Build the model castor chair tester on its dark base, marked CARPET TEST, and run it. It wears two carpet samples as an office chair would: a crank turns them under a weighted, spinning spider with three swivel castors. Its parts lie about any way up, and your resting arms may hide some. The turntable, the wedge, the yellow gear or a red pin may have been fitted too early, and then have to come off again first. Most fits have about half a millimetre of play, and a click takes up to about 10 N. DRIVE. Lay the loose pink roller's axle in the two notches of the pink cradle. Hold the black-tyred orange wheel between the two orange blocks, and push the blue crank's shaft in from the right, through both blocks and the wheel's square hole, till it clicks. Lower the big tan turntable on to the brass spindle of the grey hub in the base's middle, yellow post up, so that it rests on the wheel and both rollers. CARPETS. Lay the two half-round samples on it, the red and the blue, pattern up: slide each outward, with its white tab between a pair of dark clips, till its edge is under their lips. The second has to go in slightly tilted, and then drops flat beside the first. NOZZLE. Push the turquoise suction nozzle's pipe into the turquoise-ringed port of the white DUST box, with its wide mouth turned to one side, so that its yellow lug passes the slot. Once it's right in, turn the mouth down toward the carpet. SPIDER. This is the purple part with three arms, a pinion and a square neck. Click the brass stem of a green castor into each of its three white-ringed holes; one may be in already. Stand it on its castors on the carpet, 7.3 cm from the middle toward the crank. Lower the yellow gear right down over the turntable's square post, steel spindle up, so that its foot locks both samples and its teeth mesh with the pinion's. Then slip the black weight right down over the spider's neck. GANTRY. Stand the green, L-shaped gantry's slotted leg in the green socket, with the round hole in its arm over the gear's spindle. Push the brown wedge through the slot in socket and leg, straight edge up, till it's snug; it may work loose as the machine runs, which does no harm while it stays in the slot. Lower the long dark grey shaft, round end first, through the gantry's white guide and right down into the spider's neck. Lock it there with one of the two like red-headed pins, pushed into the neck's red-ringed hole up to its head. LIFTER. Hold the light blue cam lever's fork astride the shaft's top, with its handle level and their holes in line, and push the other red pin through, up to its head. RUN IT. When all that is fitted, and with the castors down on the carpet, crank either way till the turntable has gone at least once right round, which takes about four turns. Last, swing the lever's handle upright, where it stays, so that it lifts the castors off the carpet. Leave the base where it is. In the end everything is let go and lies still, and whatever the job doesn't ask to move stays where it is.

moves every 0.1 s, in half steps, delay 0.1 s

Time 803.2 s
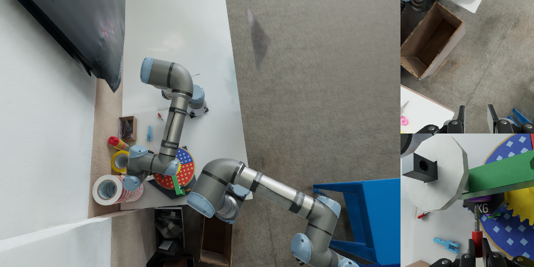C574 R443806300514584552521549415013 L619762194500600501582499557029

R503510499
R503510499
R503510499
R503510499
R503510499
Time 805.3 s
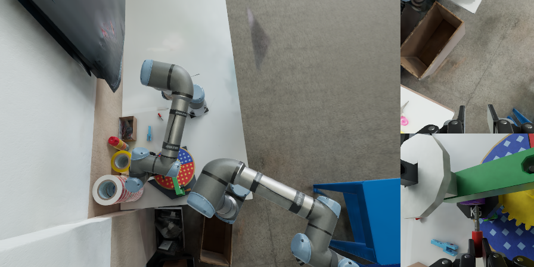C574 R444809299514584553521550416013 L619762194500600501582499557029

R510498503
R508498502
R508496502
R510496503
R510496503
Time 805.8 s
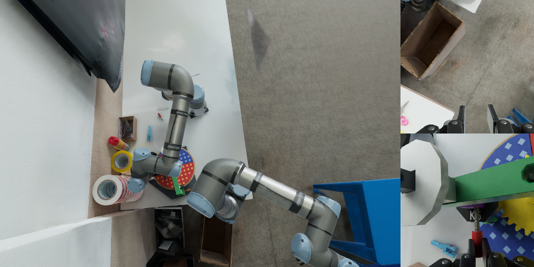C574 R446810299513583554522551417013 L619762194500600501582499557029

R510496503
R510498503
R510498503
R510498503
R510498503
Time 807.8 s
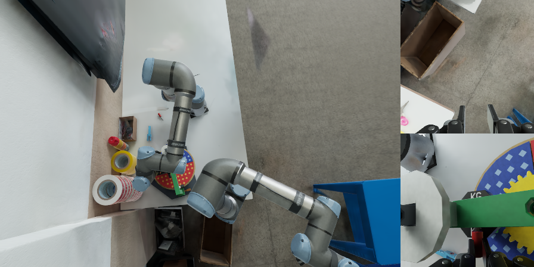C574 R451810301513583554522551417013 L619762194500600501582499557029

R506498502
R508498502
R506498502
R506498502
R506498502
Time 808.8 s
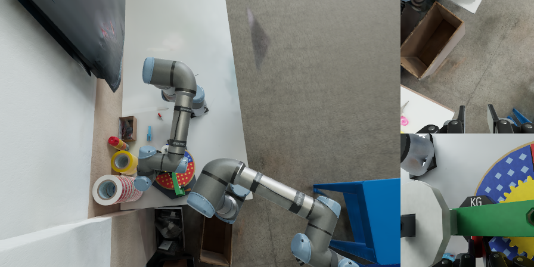C574 R453810301513583554522551416013 L619762194500600501582499557029

R504498501
R506498502
R504498501
R504498501
R500500500
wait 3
R500500500500500500514
R500500500500500500508
R500500500500500500508
R500500500500500500508
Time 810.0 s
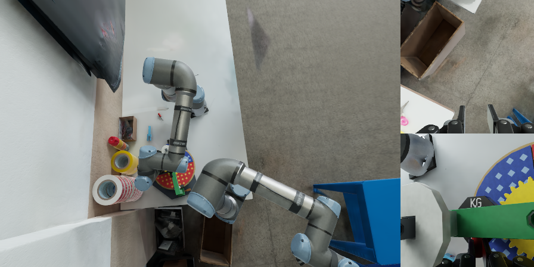C574 R453810301512584554522550416013 L619762194500600501582499557029

R500500500500500500508
hold
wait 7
R498488493
R496476486
R492446466
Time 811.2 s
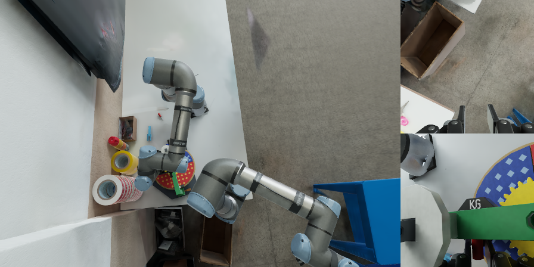C574 R453809301513583554522550416020 L619762194500600501582499557029

R489420448
R489430455
R492446466
R494468479
R497482491
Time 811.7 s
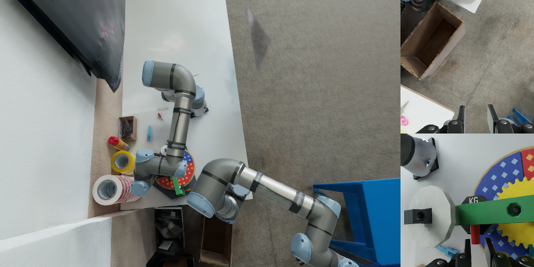C574 R452801296512583554522551416020 L619762194500600501582499557029

R497492495
R499496497
hold
hold
hold
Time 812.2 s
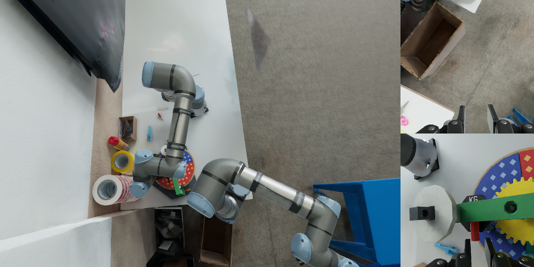C574 R452799295512583554522550416020 L619762194500600501582499557029

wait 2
R493500510497504501500 L499498491501504498500
R486498519496510501500 L497498482501510498500
R478498529493514502500 L496496474501514498500
R475494534491516501500 L496496467501518498500
R473494538491518501500 L494496465501520498500
R473494538491518503500 L495496463501522498500
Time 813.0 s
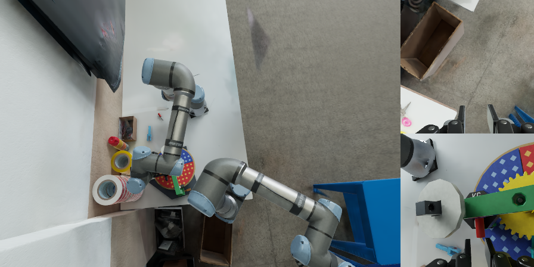C574 R450799297514585552518549415020 L618762192500600502584499554029

R477494535491516501500 L495496469501518498500
R478494535491516503500 L493496468501518498500
R480494538491516503500 L493496468501518498500
R479492540491518503500 L491496468501520498500
R480492542491518503500 L492496466501520498500
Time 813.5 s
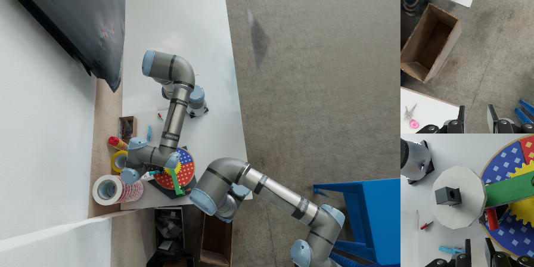C574 R446798303517587546509545411020 L617762186501600502589498545029

R480492542491518503500 L492496466501520498500
R480492544491518503500 L492496466503520499500
R481492540491518501500 L491496468503518499500
R482492543493518502500 L491496468503518499500
R484492543493518502500 L491496468501518498500
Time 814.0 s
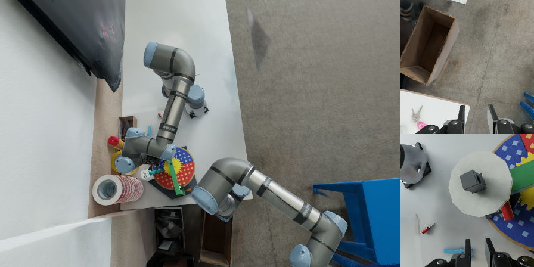C574 R443797308520589540501541409020 L616761182502600502593497536029

R486490544492518504500 L491496470501520498500
R488490546492518504500 L489496469501520498500
R488490546492516504500 L489496469501520498500
R489490547491516503500 L489496469501520498500
R489490547491516503500 L489496469501518498500
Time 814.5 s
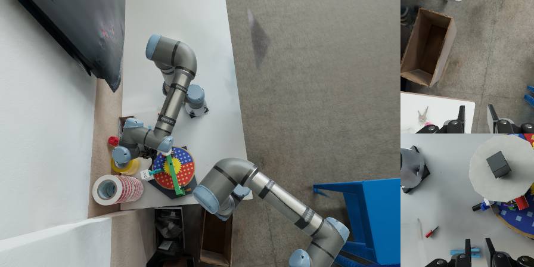C574 R440796315522591534491537408020 L614761177503600503596496526029

R490492539492514504500 L491498474500516500500
R492492539492514504500 L491498474500514500500
R494492540494514505500 L491498476502516501500
R495490542494514505500 L489498474503516499500
R494490544492516504500 L488498473503516499500
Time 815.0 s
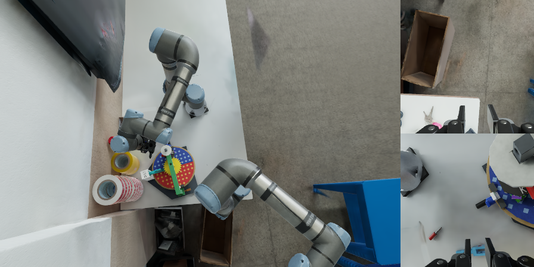C574 R438795321522593529484533407020 L613760173504600503598496518029

R496488547493516502500 L488498473501518498500
R496488547493516502500 L488496473501518498500
R495488549492516504500 L488496473501518498500
R496490547492516504500 L487496475501516498500
R496490547494514505500 L487498475500516500500
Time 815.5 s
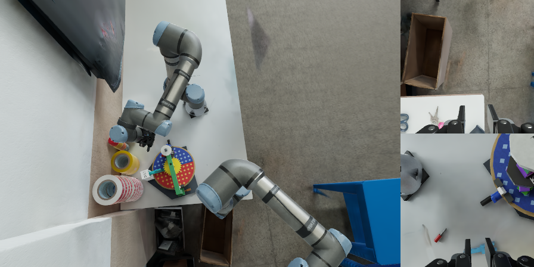C574 R438793328523594524476530408020 L611760169505600503599495509029

R498490546494514505500 L487498475500516500500
R498488546494514505500 L485498474500518500500
R500488548494514505500 L485498474503518499500
R500488548494514505500 L482498476503518499500
R500488548494516505500 L482498476503518499500
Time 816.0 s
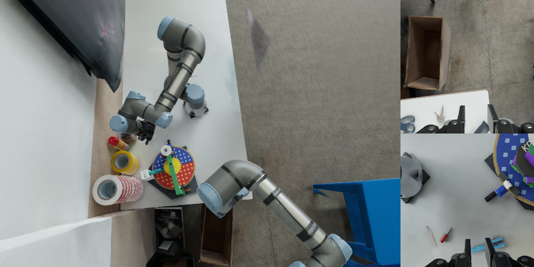C574 R437792335522595520468526409020 L608760166505600503600495500029

R500488548494516505500 L482498476501518498500
R500488548495514503500 L484498476500516500500
R500488548495514503500 L484498476500516500500
R501488549495514503500 L482498478500516500500
R501488549494514505500 L482498478501518498500
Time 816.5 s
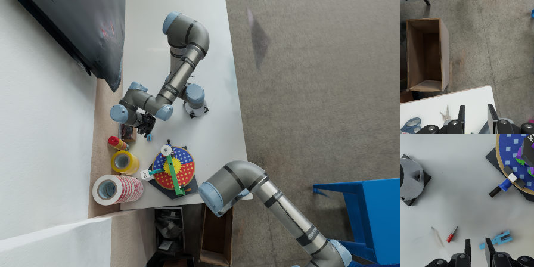C574 R437790342522596515461523411020 L606760162506600503599494492029

R503488549494514505500 L480498477501518498500
R504488547494514505500 L480498477501518498500
R504488547494514505500 L479498479503518499500
R504488547494514505500 L479498479502518501500
R504488547495514503500 L479500479502518501500
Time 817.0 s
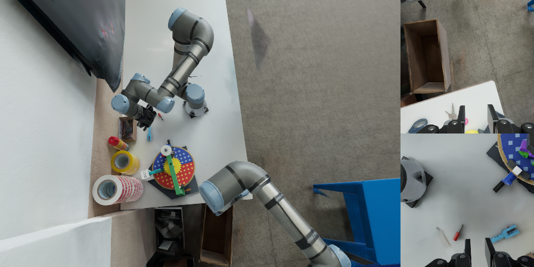C574 R437788349521597511454519413020 L603759159507600503598494483029

R504488547497512503500 L479500481502516501500
R504488547497512503500 L477500480500516500500
R503488549497512503500 L476500482501516498500
R503486549496514505500 L476500482501518498500
R503486549496514505500 L476500482501518498500
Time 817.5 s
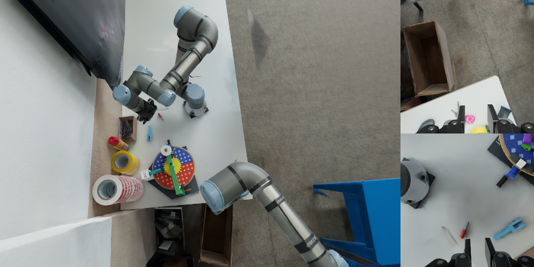C574 R437786356519598507448517416020 L600759156507600503596494474029

R503486549496514505500 L476500482501518498500
R503488549497514503500 L476500482500518500500
R504488547497512503500 L476498482500518500500
R504488547497512503500 L476500482500518500500
R506488548497512503500 L474500483502518501500
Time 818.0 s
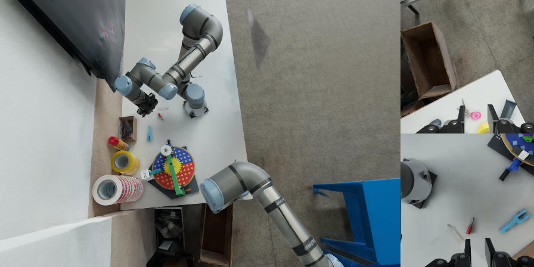C574 R438784363518598504442514420020 L596759154508600503594494465029

R505488550497512503500 L472500483503516499500
R505488550496512505500 L471500485503516499500
R505486550496512505500 L471500487501516498500
R505486550496512505500 L471500487500518500500
R506486548497512503500 L471500487500518500500
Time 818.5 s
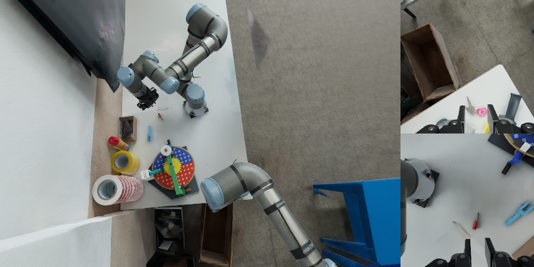C574 R438782370516599501437511423020 L592759151508600503590494457029

R504488547499512504500 L473500487500518500500
R504488547499512504500 L470502489500518500500
R504488547499512504500 L470502489500518500500
R504486547499512504500 L468502490501518498500
R503486549499512504500 L468502490501518498500
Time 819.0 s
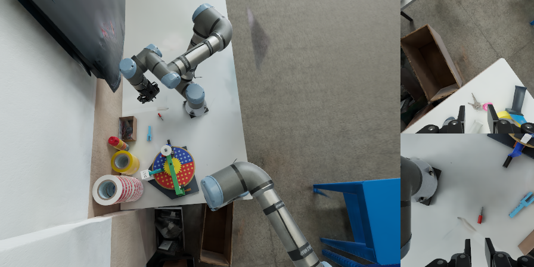C574 R439780377514599499432509427020 L588759150509600502586494449029

R503486549499512504500 L465502491503516499500
R503486549497512503500 L467504492502516501500
R504484547496512505500 L467504492502516501500
R504484547496512505500 L467502492500518500500
R502484547498512506500 L464502493500518500500
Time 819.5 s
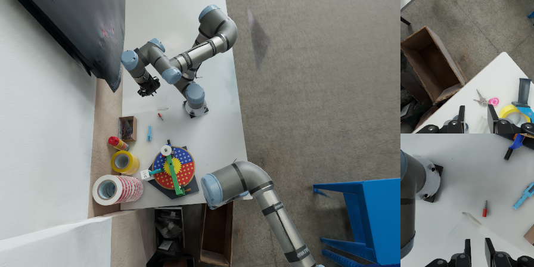C574 R439778385512599497428507431020 L583760148509600502581494442029

R502484547499514504500 L464502495500518500500
R502484547499514504500 L461504496500518500500
R501484549499514504500 L461502498500518500500
R501484549499512504500 L461502498500518500500
R501484549499512504500 L461502498501518498500
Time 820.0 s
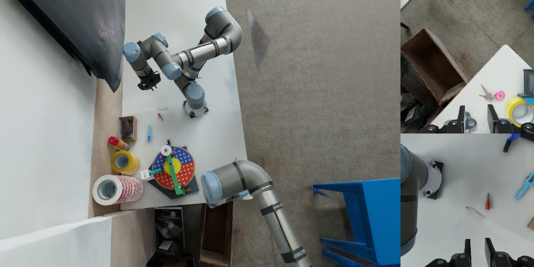C574 R439776391510599496423505436020 L578760148510600502576494435029

R501484549499512504500 L461504498501516498500
R500484546499512504500 L463504499501516498500
R500482546499512504500 L462504501500516500500
R498482547499512504500 L460504502500518500500
R496482547501514504500 L459504504500518500500
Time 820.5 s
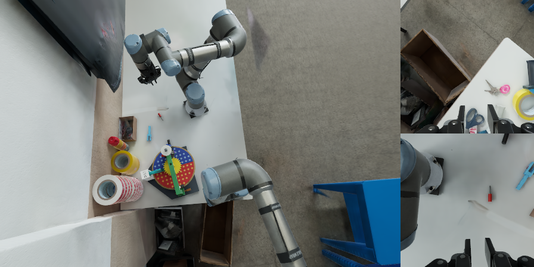C574 R439773399508600495419503442020 L572761147510599501570494428029

R496482547501514504500 L456504505500518500500
R496484547501514504500 L456504505500518500500
R496484547501514503500 L456504505500518500500
R496484547501514503500 L456504505500518500500
R496484547501512503500 L458504506500516500500
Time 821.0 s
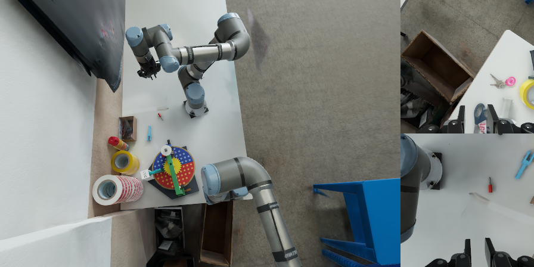C574 R439771406505600494415501448020 L566761148510599500563494422029

R492484546501512503500 L456504507500516500500
R490484545501512503500 L455504509500516500500
R488484546501514503500 L455506511500518500500
R486484546501514503500 L454506513500518500500
R486484546501514503500 L453506515501518498500
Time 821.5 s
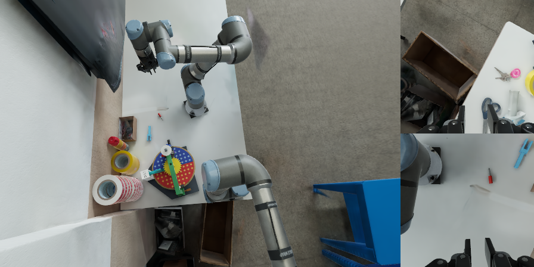C574 R438769412504600494412501453020 L560762149510599500557494418029

R486484546503514503500 L452506514501518498500
R486484546503514503500 L452506514501518498500
R486484544503514503500 L454506513500516500500
R482484543503514503500 L455506515498516499500
R477484541503514503500 L455506515498516499500
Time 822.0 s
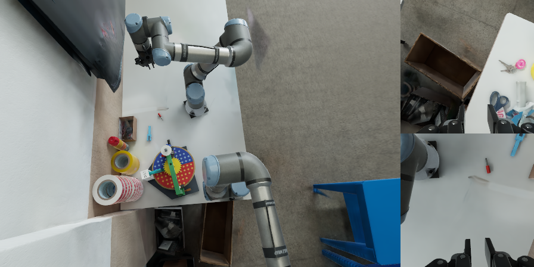C574 R435766419502600496408500460020 L552763151511599499548494413029

R473484540503514503500 L455506517498516499500
R471484539504516501500 L454506519500516500500
R471484539504516501500 L454506519500516500500
R471484539506516502500 L454506519500516500500
R471484539506516502500 L454506519500516500500
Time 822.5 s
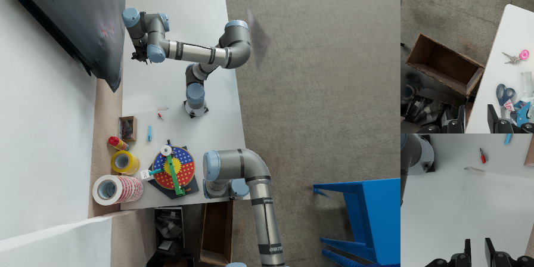C574 R432764425501600497406500466020 L546764153511599498541493409029

R472486537506514502500 L457506518500516500500
R479488527504510501500 L456508520500514500500
R484492518502508501500 L455508522498514499500
R491494510 L455508522498514499500
R494498505 L457508524498514499500
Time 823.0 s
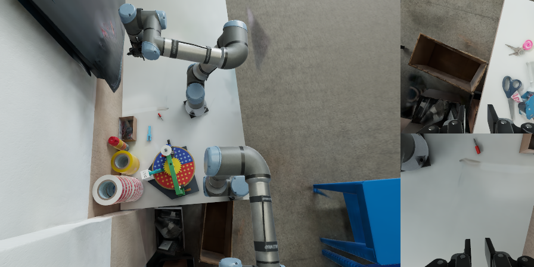C574 R428762430500600499404500473020 L539765157511599497534493406029

R497498503 L457508524500514500500
L457506524500514500500
L457506524500514500500
L459506523500514500500
L459508523498514499500
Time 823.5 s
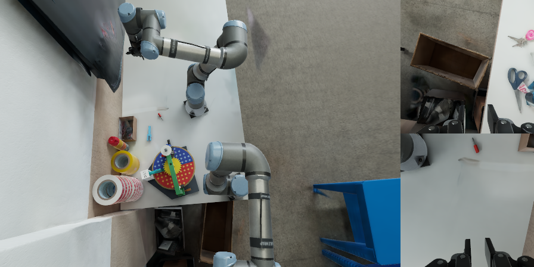C574 R427762431500600499403500474020 L532766160510599496527493404029

L459508525498514499500
L459508525498514499500
L458508527499514497500
L458508527501514498500
L460508527501514498500
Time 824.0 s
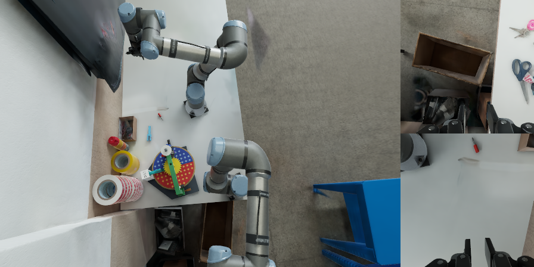C574 R427762431500600500403500475020 L526767164510599494520492402029

L460508527500512500500
L460508527500512500500
L462508528498512499500
L462508528498512499500
L461508530498512499500
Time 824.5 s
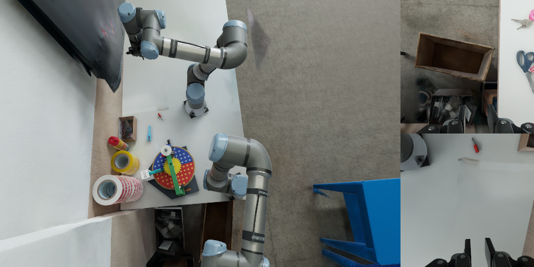C574 R427762431500600500403500475020 L520769168511599494513492401029

L461508530498512499500
L461508530500512500500
L461508530500512500500
L461508530500512500500
L461508530498512499500
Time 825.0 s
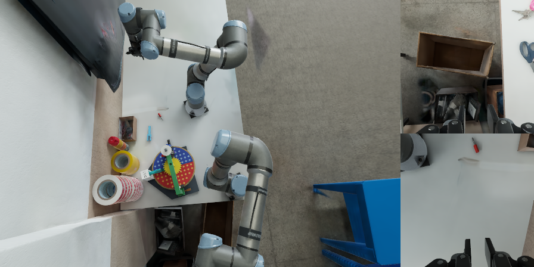C574 R427762431500600500403500475020 L514770172510599493507492401029

L463508530498510499500
L463508530498510499500
L463508530498510499500
L463508532498512499500
L463508532500512500500
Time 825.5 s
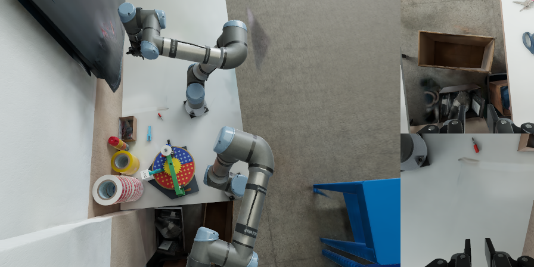C574 R427762431500600500403500474020 L509771177510599491501491400029

L465510533500512500500
L465510533500512500500
L465510531498510499500
L465508533498510499500
L465508533498510499500
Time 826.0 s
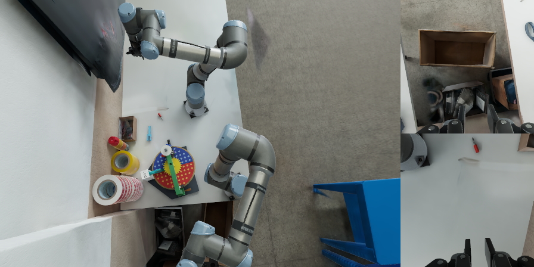C574 R427762431500600500403500474020 L503772181510599491495491401029

L466508533499510497500
L466510533499510497500
L466510535498510499500
L466510535500510500500
L466510535500510500500
